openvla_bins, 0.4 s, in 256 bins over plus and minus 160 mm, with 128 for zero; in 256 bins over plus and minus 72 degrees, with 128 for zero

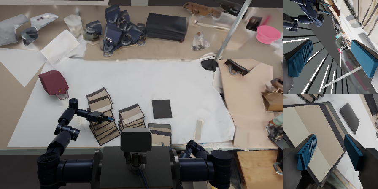R 139 377 1260, -7 -42 91, 59 -75 -30, 40. L -234 194 1304, 97 21 -10, 11 -7 99, 56. Camera 1350, 2 -55 -84

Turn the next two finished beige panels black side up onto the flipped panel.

128 174 132 167 153 94 114 128 128 128 128 128 128 151
